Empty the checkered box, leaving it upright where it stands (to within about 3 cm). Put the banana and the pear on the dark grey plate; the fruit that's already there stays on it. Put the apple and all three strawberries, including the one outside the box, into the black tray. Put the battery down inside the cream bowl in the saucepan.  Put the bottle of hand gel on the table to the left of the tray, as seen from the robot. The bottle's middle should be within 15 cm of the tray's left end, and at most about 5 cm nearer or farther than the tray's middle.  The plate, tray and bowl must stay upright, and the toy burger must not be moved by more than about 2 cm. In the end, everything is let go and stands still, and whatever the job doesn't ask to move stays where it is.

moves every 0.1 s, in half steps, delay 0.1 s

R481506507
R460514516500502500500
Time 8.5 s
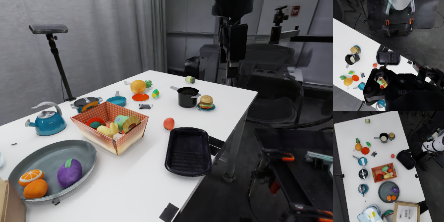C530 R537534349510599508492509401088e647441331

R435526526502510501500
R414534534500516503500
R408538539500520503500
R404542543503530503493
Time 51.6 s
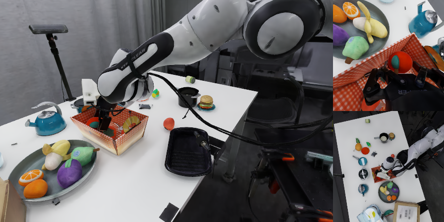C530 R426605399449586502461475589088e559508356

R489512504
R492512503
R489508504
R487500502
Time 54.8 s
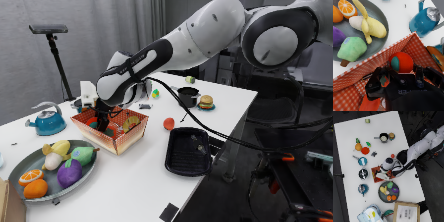C530 R424607399450586502462476589072e558513356

hold
hold
R500478500
R503456500
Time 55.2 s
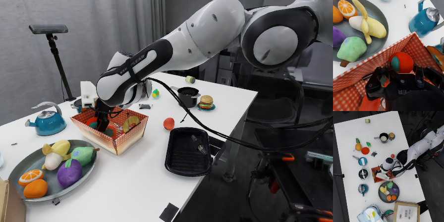C530 R424607399449586502462476589072e558512356

R513422501
R523394498
R546370495
R568360493
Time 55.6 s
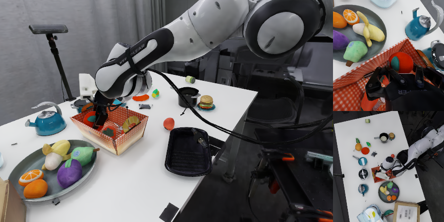C530 R424598400448585502463474589072e560505355

R600368486498500490490
R625380484498500487490
R638414482497500482490
R642442483499500480490
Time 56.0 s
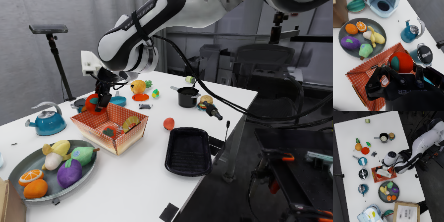C530 R432578400448585502462475589072e566486354

R639462483497500479490
R608478488499500483490
R604486490499500483490
R607490493499498483490
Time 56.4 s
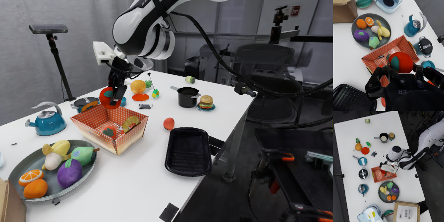C530 R448573397453588501460477589071e575471351

R614492494500498482490
R592490498500498484490
R594488499500500484490
R598490498500500484490
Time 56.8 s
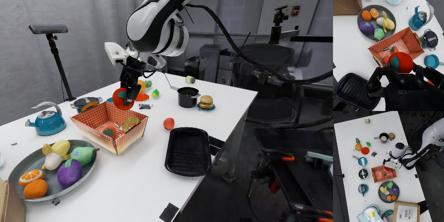C530 R460573396458591501458480588071e581464349

R606494497500498482490
R586492498500500484490
R589490498500500484490
R594490499500500484490
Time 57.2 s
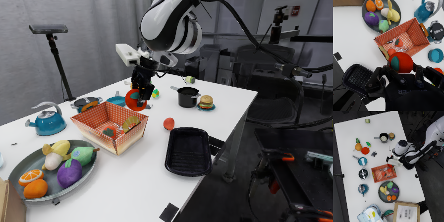C530 R472574395463593501456482588071e587459347

R605492498499500483490
R584490501499500486490
R585492500499500486490
R589496498499500486490
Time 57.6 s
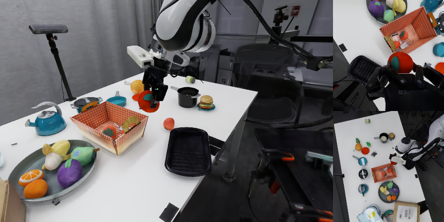C530 R484575394469595501454484587071e593454346

R600502497499500483490
R579498500499502486490
R579504500499502486490
R579512500499502486490
